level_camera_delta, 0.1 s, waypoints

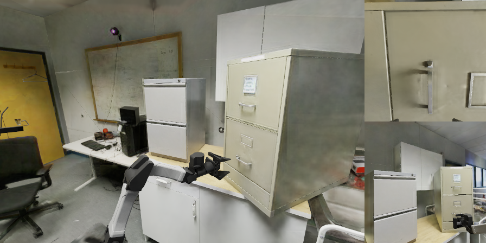R 238 451 790, 85 2 52, 2 -100 1, 74. Camera 663, -1 24 97, 100 3 0

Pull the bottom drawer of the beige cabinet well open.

R501505501499501502500
